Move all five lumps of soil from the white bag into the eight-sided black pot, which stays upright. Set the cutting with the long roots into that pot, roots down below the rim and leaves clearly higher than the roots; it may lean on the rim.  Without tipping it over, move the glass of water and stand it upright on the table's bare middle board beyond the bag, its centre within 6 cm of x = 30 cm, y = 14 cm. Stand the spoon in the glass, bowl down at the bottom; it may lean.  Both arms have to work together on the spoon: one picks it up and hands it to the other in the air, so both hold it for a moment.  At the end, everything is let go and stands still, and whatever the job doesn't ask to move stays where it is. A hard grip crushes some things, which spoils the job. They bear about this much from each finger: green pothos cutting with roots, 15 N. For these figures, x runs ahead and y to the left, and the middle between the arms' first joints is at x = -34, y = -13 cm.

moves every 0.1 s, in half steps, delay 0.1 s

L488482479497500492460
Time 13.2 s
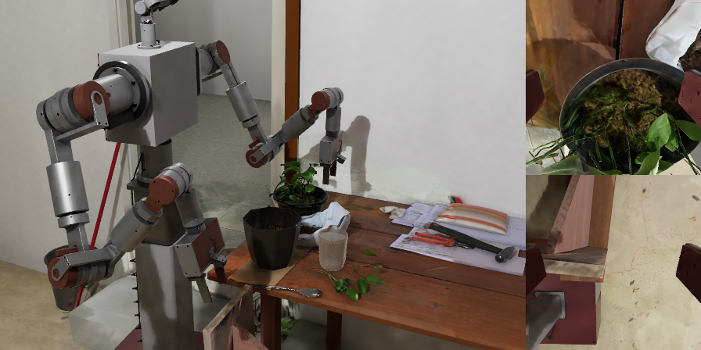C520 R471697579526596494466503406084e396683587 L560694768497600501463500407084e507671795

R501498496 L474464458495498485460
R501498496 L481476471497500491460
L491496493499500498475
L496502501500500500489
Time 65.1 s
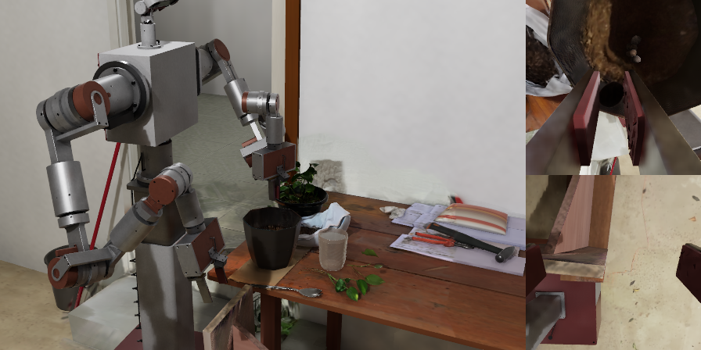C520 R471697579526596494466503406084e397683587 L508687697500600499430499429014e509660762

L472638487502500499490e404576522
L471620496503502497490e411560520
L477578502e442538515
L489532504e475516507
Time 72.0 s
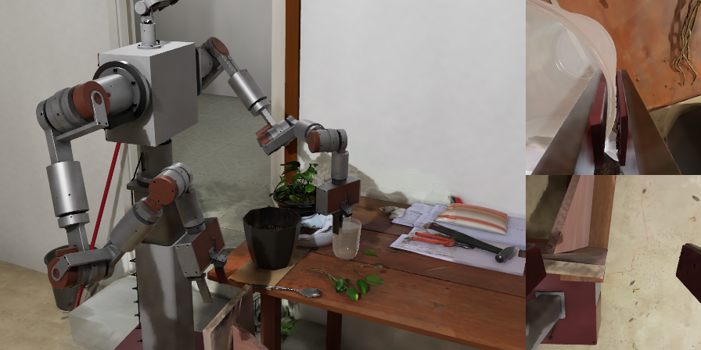C520 R471697579526596494466503406084e397683587 L559708688501600500423500436004e524643760

hold
hold
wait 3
L546510545e519496536
L628522630e553482593
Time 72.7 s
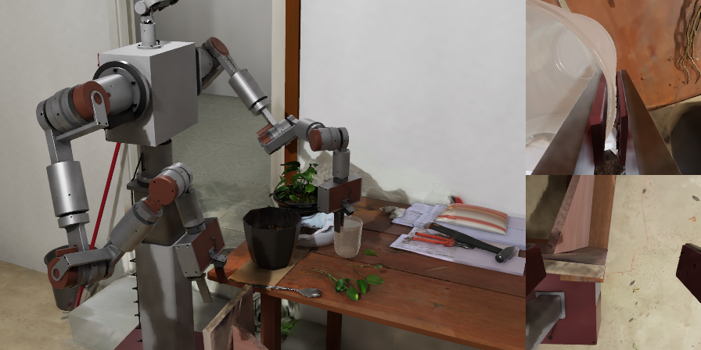C520 R471697579526596494466503406084e397683587 L561708689500600500422500437004e525642763

L646518655e558474607
L577506587e529484557
L518500519
hold
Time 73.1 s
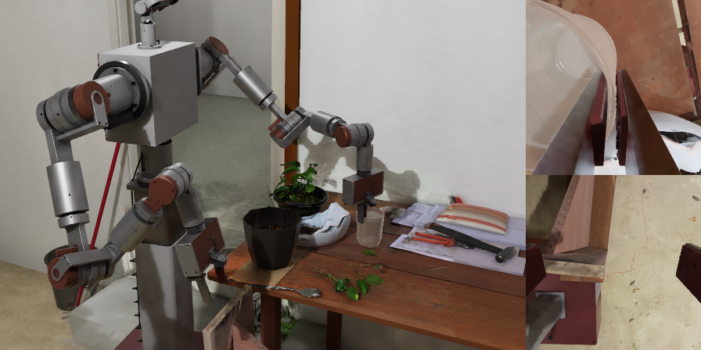C520 R471697579526596494466503406084e397683587 L581710712501600501423501436004e533639777

hold
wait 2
L500502500498498501496
L500504500
L500504500
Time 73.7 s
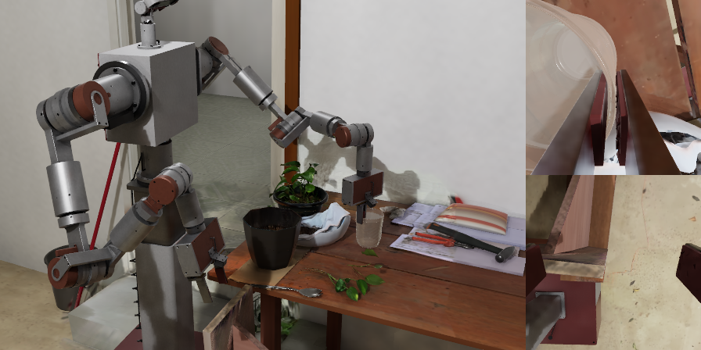C520 R471697579526596494466503406085e397683587 L581711711500600500423500436004e533639777

L500504500
L500506500
L500506500
L500504500
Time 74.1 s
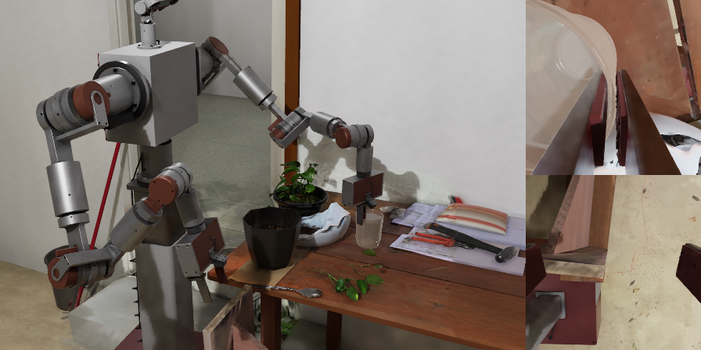C520 R471697579526596494466503406084e397683587 L581712711500600500423500436004e533640777

L500504500
L500506500
L500506500
L500504500
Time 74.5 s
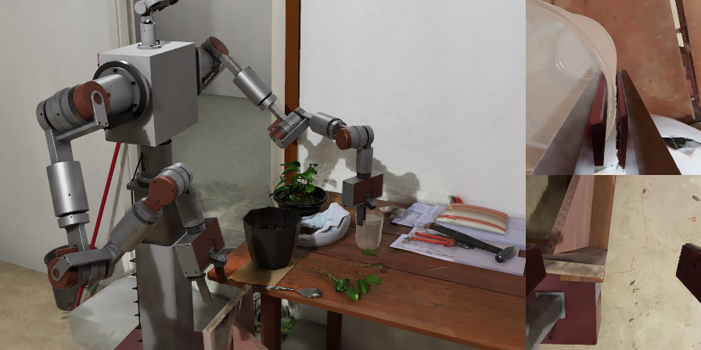C520 R471697579526596494466503406084e397683587 L581713711500600500424500435004e533640777

L500504500
L500506500
L500506500
L500500500
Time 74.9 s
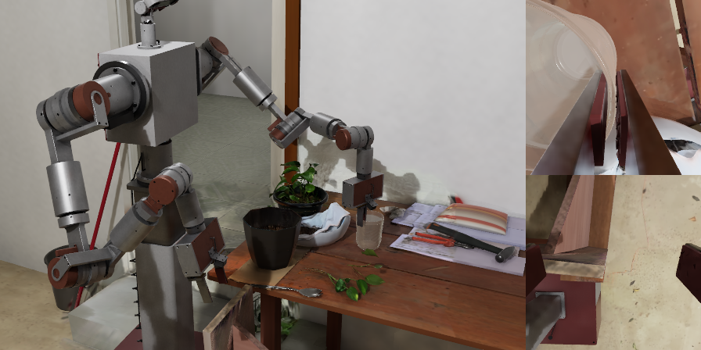C520 R471697579526596494466503406084e397683587 L581713711501600500424500435004e532640777

L500500500
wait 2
L500502500500500500531
L500500500500500500531
L500500500500500500517
hold
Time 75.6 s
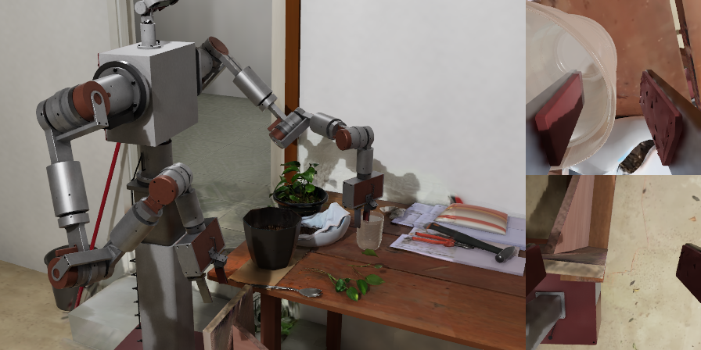C520 R471697579526596494466503406084e397683587 L581713711501600500424500436034e533640777

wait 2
L496458499
L492416501
L478404497
L464408496
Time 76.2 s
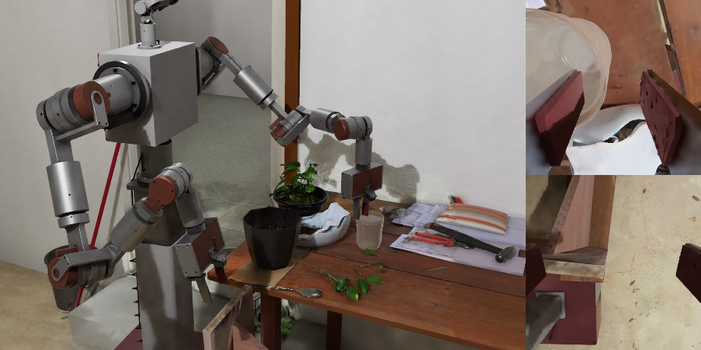C520 R471697579526596494466503406084e397683587 L579702710501600500423501436034e534638777

L478450497
L496488499
hold
hold
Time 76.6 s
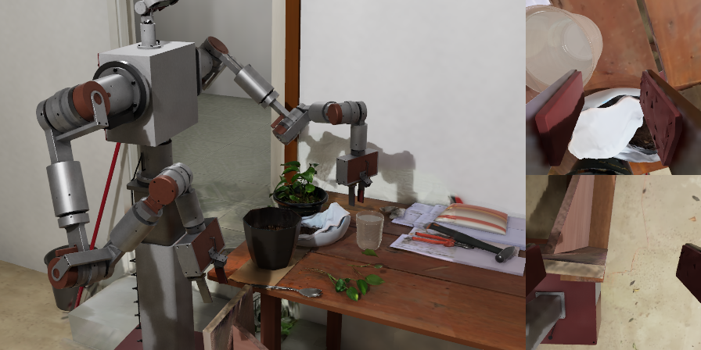C520 R471697579526596494466503406085e398683587 L576693710501600500423501436034e535636778

hold
R518478525501500504460
R537456548502498510460
R547444558502496510460
R546444556503498508474
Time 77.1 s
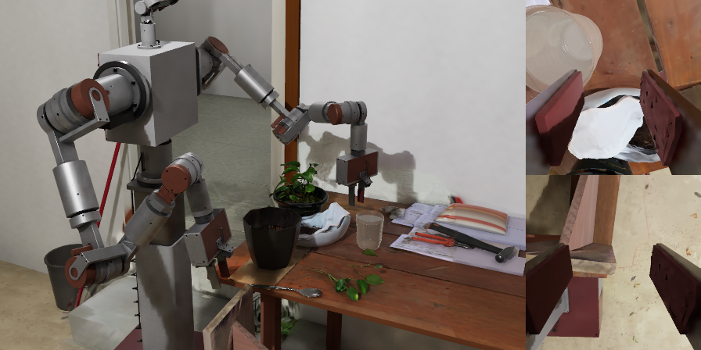C520 R475691585521598495467502406043e408681587 L576693710501600500423501436034e535636778

R529466532501498504487
R510488509501498502495e519490493
Re500496489
hold
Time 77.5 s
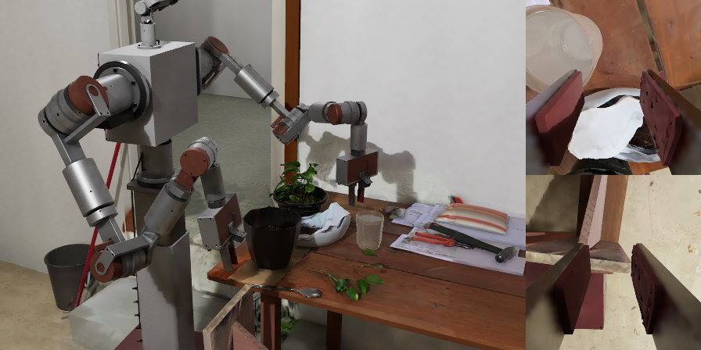C520 R480686591518598496468502405025e420677589 L576693710501600500423501436034e535636778

hold
hold
R508504504e501500504
R525514516503502501500e509500514
R547528534508502504500e520500525
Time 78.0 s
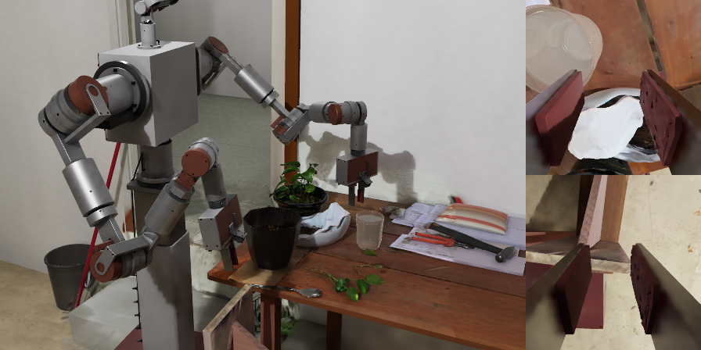C520 R481687591518598496468502405025e421677589 L576693710501600500423501436034e535636778

R568540552510500505500e530498536
R580552567509498507500e536496546
R585564582510498509500e541492553
R586572594508498510500e543490559
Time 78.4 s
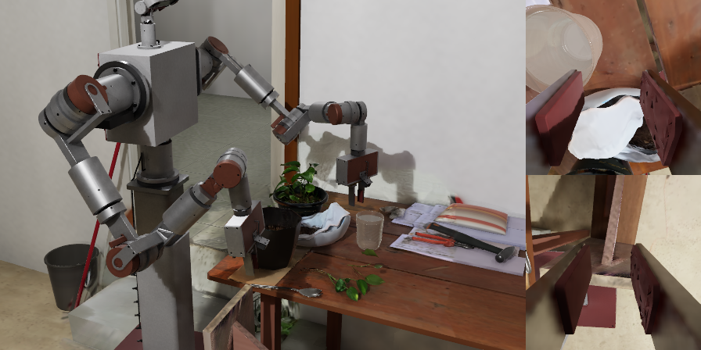C520 R496696603513599503467507406025e427676597 L576693710501600500423501436034e535636778

R582578602503498509500e544486563
R572580604502498510500e542484563
R559580602497496510500e540482562
R546576596495496508500e536482557
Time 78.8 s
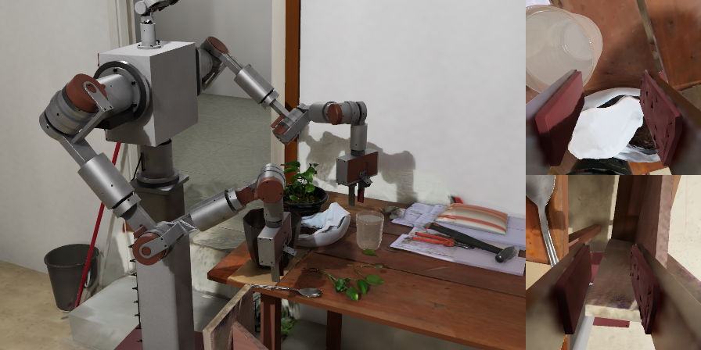C520 R512713623506600505468507406025e435674610 L576693710501600500423501436034e535636778

R535566583494496507500e529482551
R524556566494496507500e524484542
R515542548495496504500e518486532
R508522529e509492518
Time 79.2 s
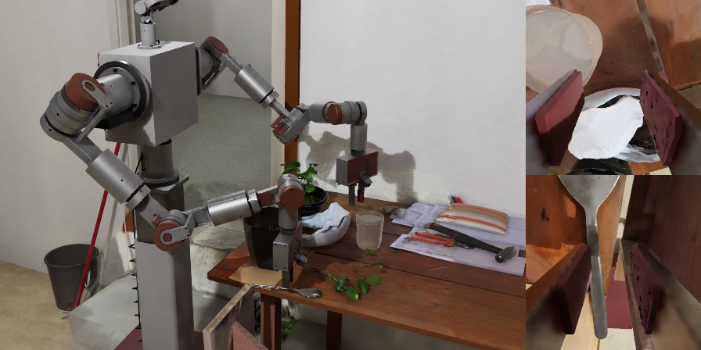C520 R518727639500600501470501405025e441670619 L576693710501600500423501436034e535636778

R504508511e503498508
hold
hold
hold
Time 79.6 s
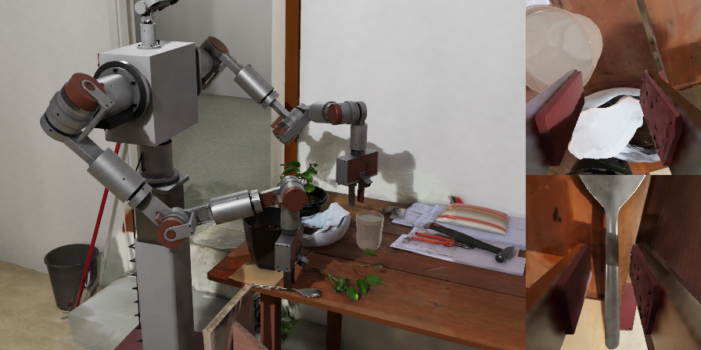C520 R519729642500600500471500404025e442669621 L576693710501600500423501436034e535636778

hold
R504508499
R508518497
R506518498
R502516499
R500516500
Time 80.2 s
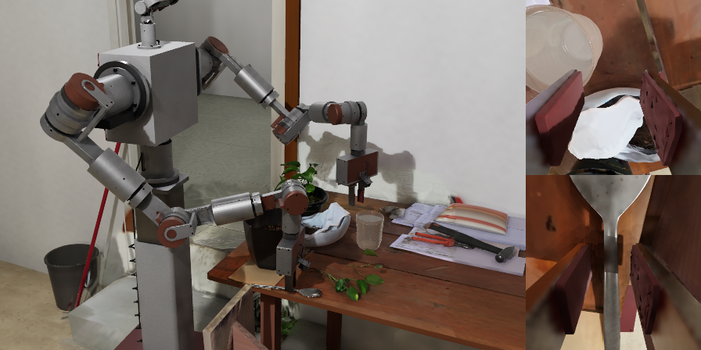C520 R520732641500600500470501405025e442669621 L576693710501600500423501436034e535636778

R500516500e503498486
R500508500498498501476e505498485
R501502496498498501476
R502500499500500500492
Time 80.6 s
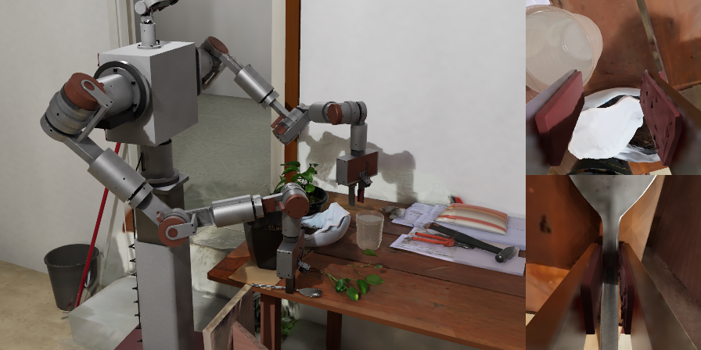C520 R520734642500600500471500404010e443669620 L576693710501600500423501436034e535636778

R500500500500500500492
R500500500500500500492
R503454508502500506492
R504408518503500509492
R514388527505502513492
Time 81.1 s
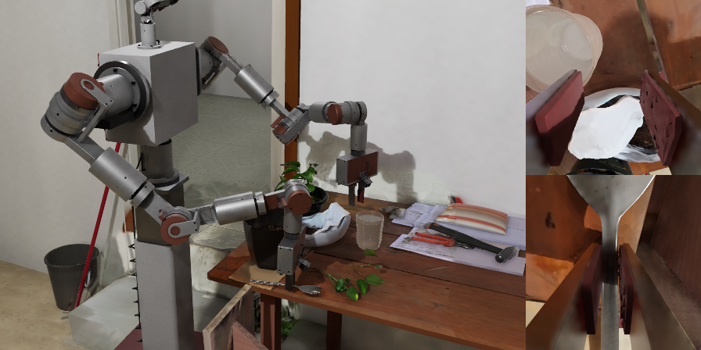C520 R520728642497600500471499404009e446666620 L576693710501600500423501436034e535636778

R516390532506502517492
R524390536506500517492
R528392537506500517492
R526414531507512514492
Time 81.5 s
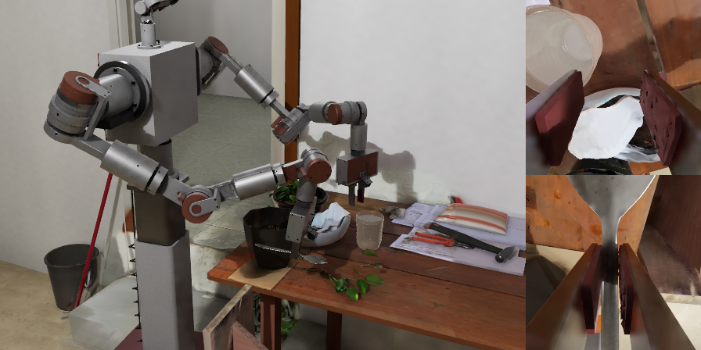C520 R524706649485599505470500404009e459652624 L576693710501600500423501436034e535636778

R523436523510522511492
R519456517512528509492
R515470512512532509492
R514474510514534508492
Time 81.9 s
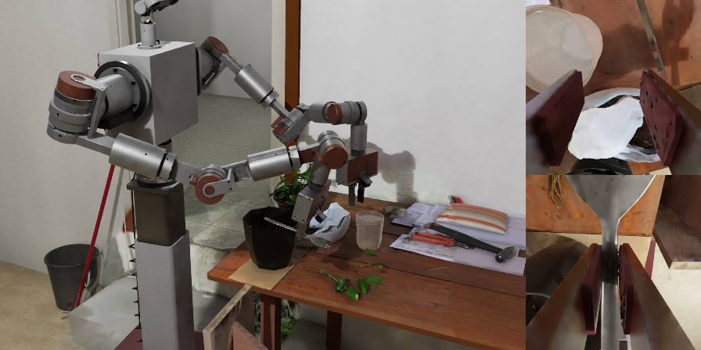C520 R528694653478596515454504411009e467640625 L576693710501600500423501436034e535636778

R514476510513534506492
R515476512513534506492
R517478511514534508492
R516478509512534509492
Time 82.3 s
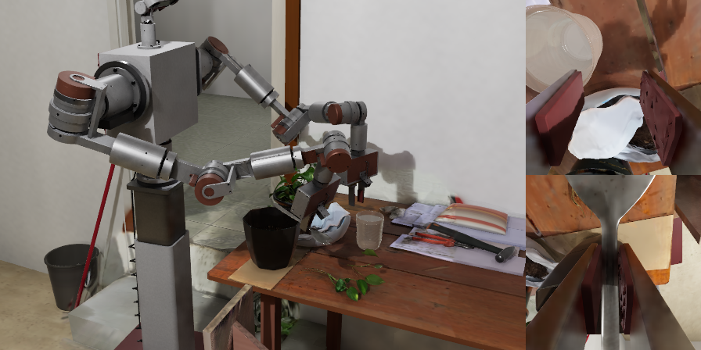C520 R531688656479593530432508427009e469637624 L576693710501600500423501436034e535636778

R516478509511534507492
R519478510513534506492
R519480510513534506492
R519480510513534506492
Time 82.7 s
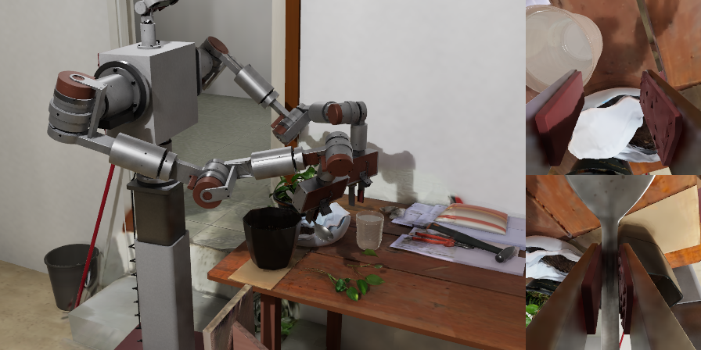C520 R535683658484589543415510448009e469636622 L576693710501600500423501436034e535636778

R519480510513534506492
R518480508514534508492e493512488
R518480508514534508492e491514488
R520480508511534507492
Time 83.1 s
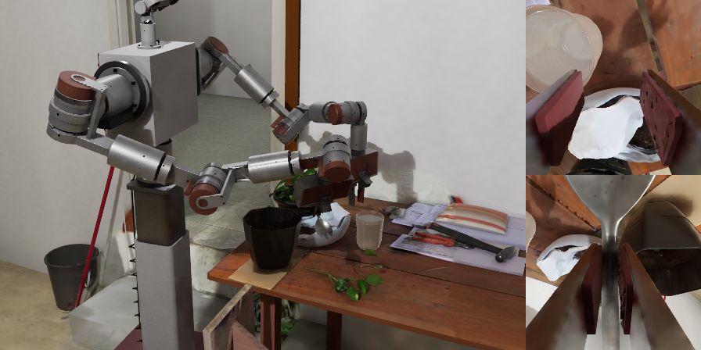C520 R539679660492584554404508472009e467639621 L576693710501600500423501436034e535636778

R519480510511534507492
R519480510513534506492
R519482510513534506492
R519482510513534506492
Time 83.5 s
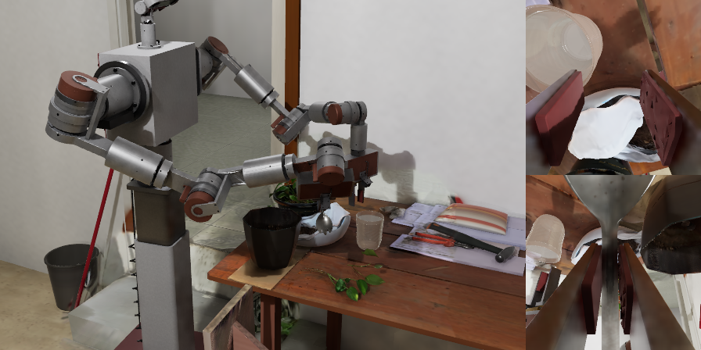C520 R543674661503578562400505499009e465643622 L576693710501600500423501436034e535636778

R519480510513534506492
R508488505508518504492e492514495
Re497506486
hold
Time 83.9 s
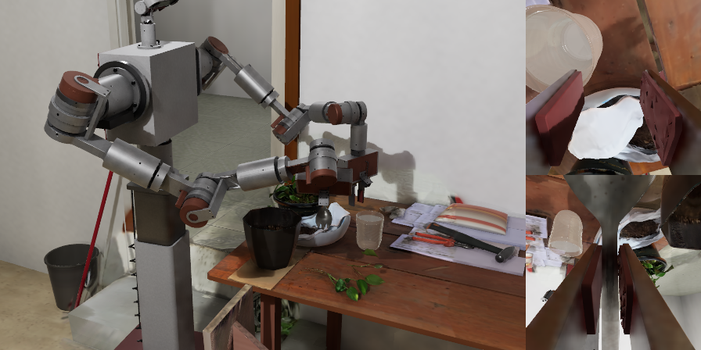C520 R546671663512574566401501517009e463646624 L576693710501600500423501436034e535636778

hold
hold
hold
hold
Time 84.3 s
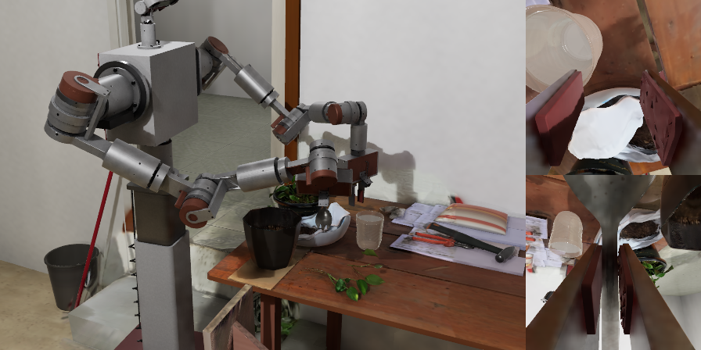C520 R545671663512574566401501517009e462647623 L576693710501600500423501436034e535637778

L485474493489490506500
L469450484479482512500
L463444481474480516500
L462446482474478516500
L464444483475478513500
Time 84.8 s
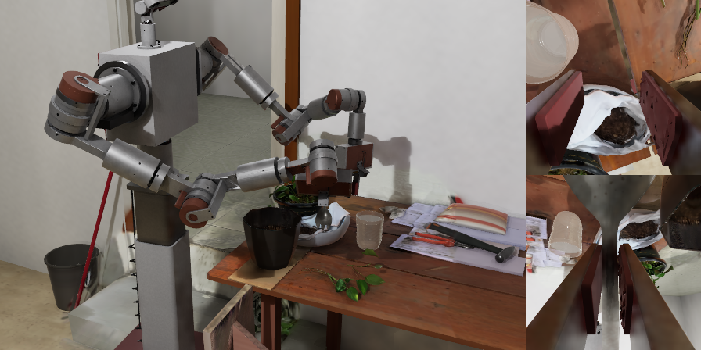C520 R545671663512574566401501517009e462647623 L570683706494598484433484428034e534639781

L463444481475480513500
L463444481474480516500
L462444482474480516500
L463444481473478514500
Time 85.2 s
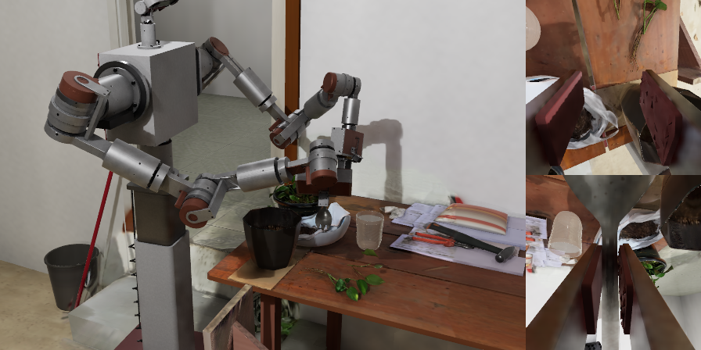C520 R545671663512574566401501517009e462647623 L562671702487592464448463423034e531645784

L463444481473478514500
L467448480475480513500
L472452476476480515500
L476454468474480516500
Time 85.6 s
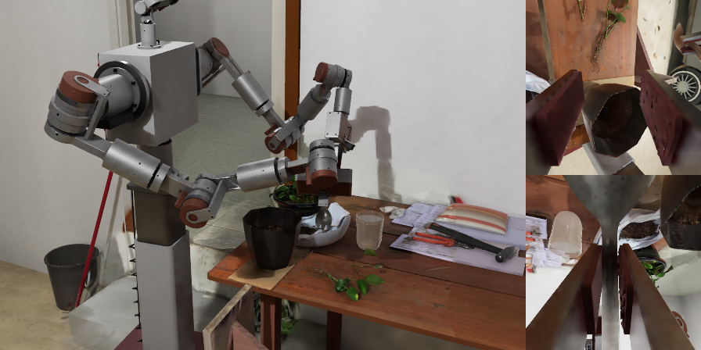C520 R545671663512574566401501517009e462647623 L555660699486582445466444425034e526652785

L479452461473480514500
L486456456473478514500
L489460453473478514500
L494480472486488507500
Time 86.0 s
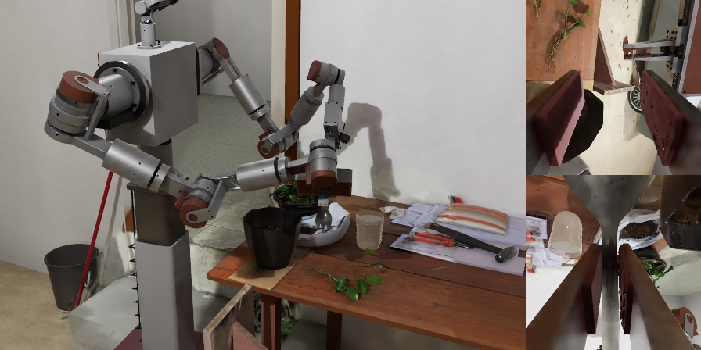C520 R545671663512574566401501517009e462647623 L551650690487568428484427434034e520657781

L497496492
hold
hold
L497514486e493504494
L489540457503500501500e482512481
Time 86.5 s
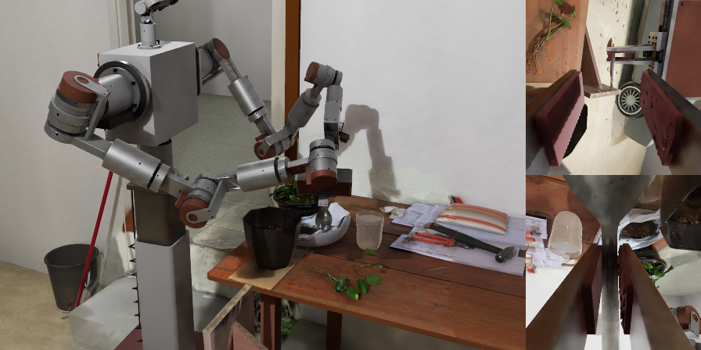C520 R545671663512574566401501517009e462647623 L550649687488565425488424436034e517660779

L487546452e479512478
L491524476e489506487
L496506495
hold
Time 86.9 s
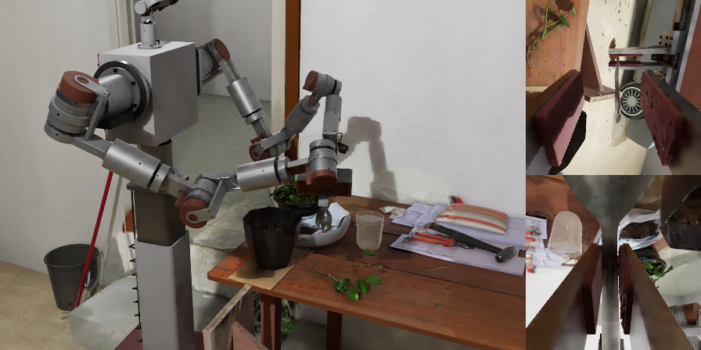C520 R545672663512574566401501517009e462647623 L549655681488566426489425435034e514661777

hold
hold
L500500500502500499466
L500500500502500499466
L500500500500500500484
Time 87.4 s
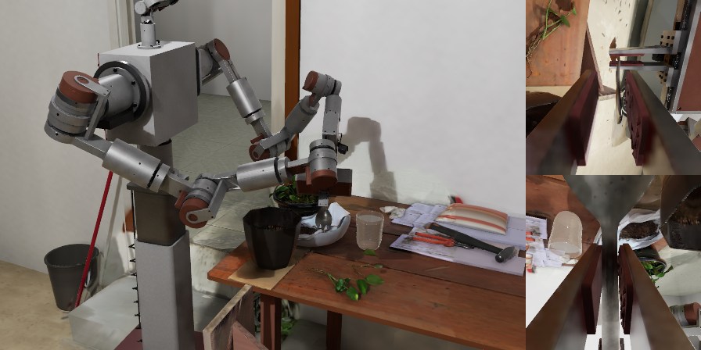C520 R545672663512574566401501517009e462647623 L549655681488566426489425435009e514661777

hold
hold
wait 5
R501500502500500500522
R500500500500500500522
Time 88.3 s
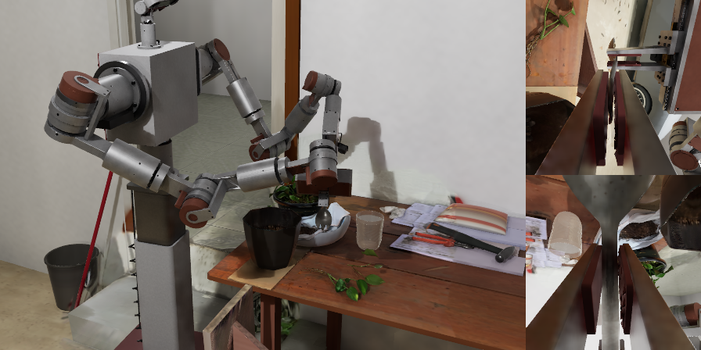C520 R545672663512574566401501517014e462647623 L548655681488566425489425435003e514661776

R500500500498500501512
hold
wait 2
R499480485
R497458474
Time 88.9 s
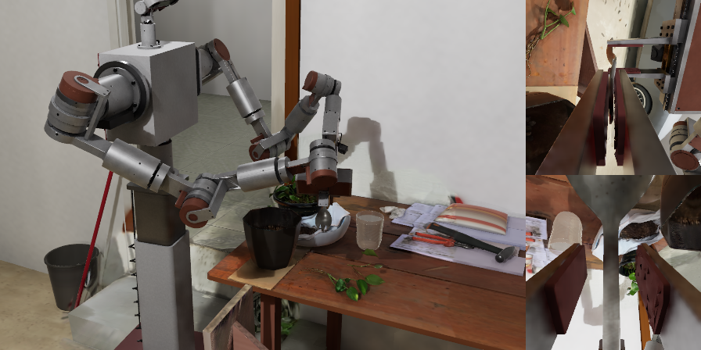C520 R545671663511574566401500517031e463646623 L548655681488566426489425435003e514661776

R495450468
R495450468
R498472482
R501492496e502500487
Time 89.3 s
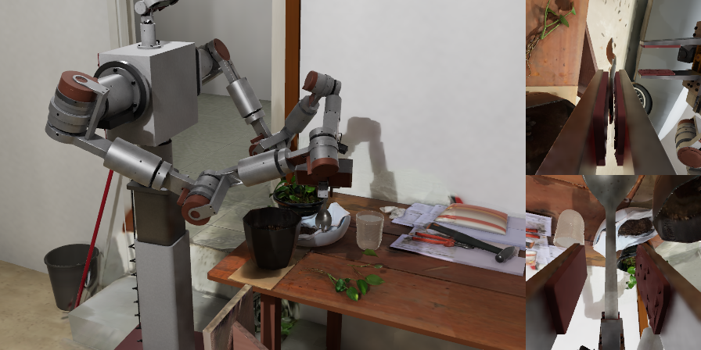C520 R545662657511575566401501517031e465643620 L548655681488566426489425435003e514661776

Re500502487
hold
hold
hold
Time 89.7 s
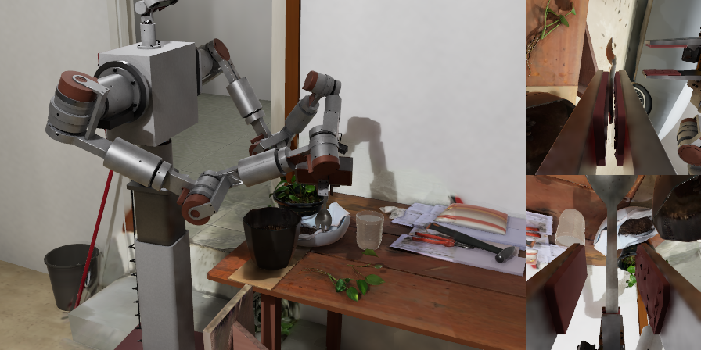C520 R544661657511575566401501516031e465643618 L548655681488566426489425435003e515661778

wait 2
L524510532506492500498e506500517
L581530622522472503498e522498560
L630542723537450503498e535492607
L640530779544436503498e537484629
L611510770540438500498e529478619
